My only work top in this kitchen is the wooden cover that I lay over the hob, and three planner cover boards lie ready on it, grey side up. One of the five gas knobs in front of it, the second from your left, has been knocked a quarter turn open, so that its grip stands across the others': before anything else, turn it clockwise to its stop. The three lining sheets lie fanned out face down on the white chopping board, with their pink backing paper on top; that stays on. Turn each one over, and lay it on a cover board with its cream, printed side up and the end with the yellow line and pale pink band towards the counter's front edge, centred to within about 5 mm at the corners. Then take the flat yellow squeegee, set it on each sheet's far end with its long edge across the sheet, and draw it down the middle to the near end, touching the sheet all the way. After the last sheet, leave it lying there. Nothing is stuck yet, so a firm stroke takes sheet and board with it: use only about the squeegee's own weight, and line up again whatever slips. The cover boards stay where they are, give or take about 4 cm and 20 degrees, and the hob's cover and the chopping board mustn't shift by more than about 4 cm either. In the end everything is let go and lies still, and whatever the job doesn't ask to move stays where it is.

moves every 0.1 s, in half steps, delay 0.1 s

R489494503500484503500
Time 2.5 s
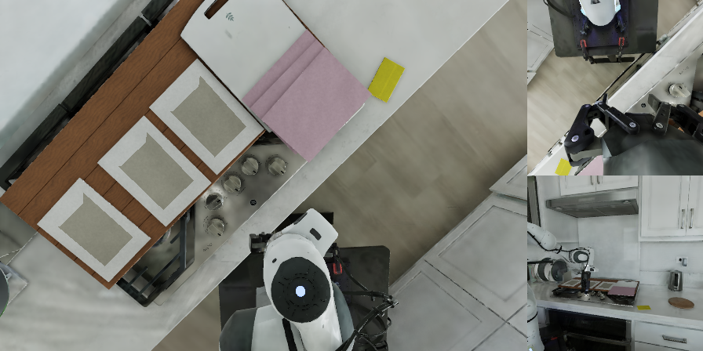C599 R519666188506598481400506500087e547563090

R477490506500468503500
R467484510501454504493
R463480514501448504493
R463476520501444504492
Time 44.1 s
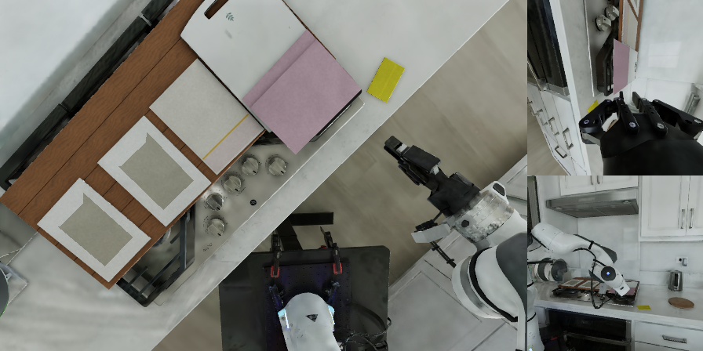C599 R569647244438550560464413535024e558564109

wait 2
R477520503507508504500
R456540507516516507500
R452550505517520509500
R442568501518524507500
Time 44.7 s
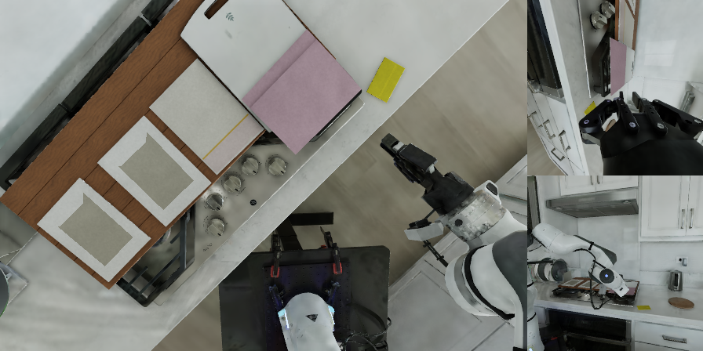C599 R567647245437546563467411532024e557564109

R439572501521528507500
R448564498518526504500
R451566496516526504500
R456562496516524504500
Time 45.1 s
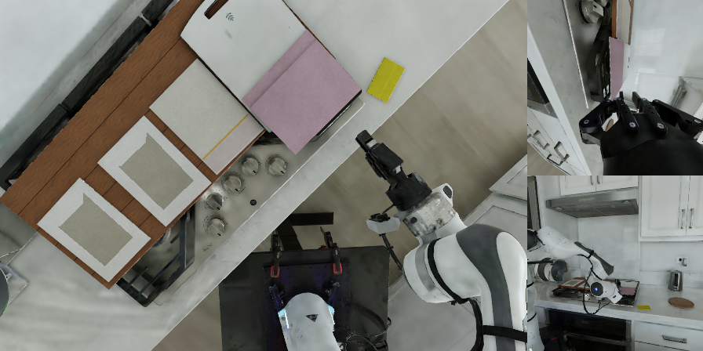C599 R557656247443533575477406524024e556564112

R460558494514522503500
R465554493510520501500
R472546497507514501500
R477536500506510500500
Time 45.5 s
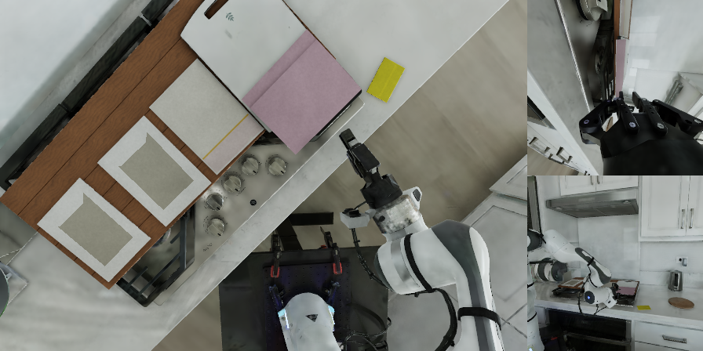C599 R551662248449525582482403519024e555564114

R484532501503508500500
R487528501501506499500
R487528501
R487526504500504500500
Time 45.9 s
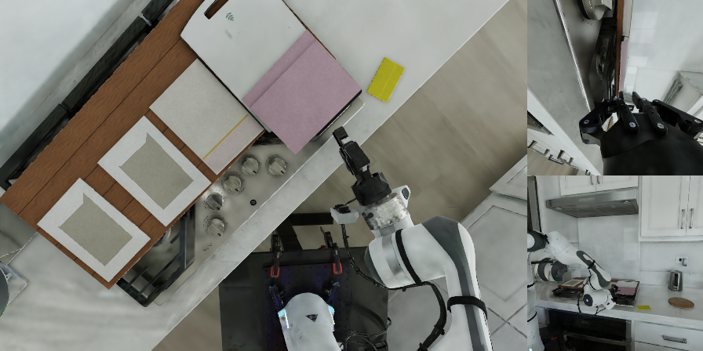C599 R548665250452522585483403516024e554565118

R487526504
R489524506500506500500
R493522504
R494518503
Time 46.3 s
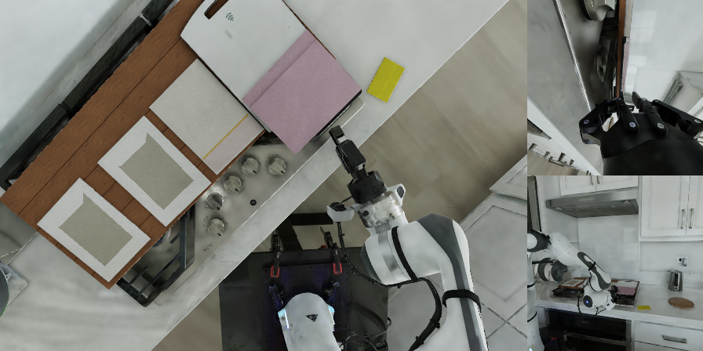C599 R547667250452521585484402516024e554566120

R497516500
R497514500
R499512499
R499512499
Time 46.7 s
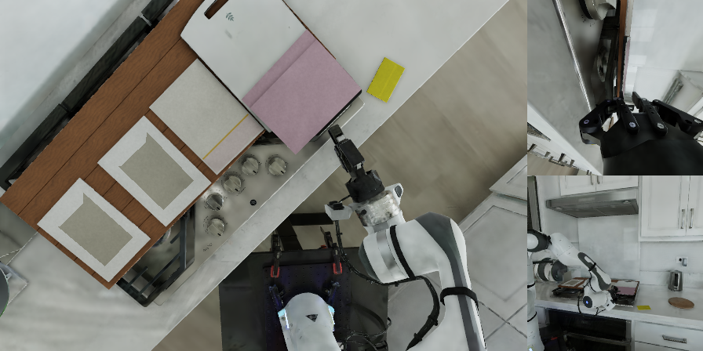C599 R546668251453521586485402515024e554566121

R500510497
R501508496
R504504496
R504502496
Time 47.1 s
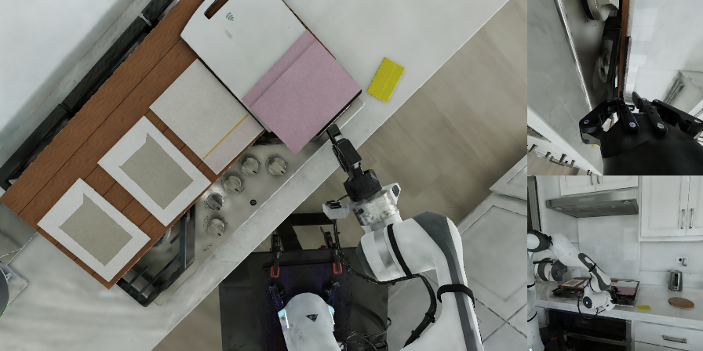C599 R546669251454521586485402516024e554566121

R504500496
hold
hold
R499496499
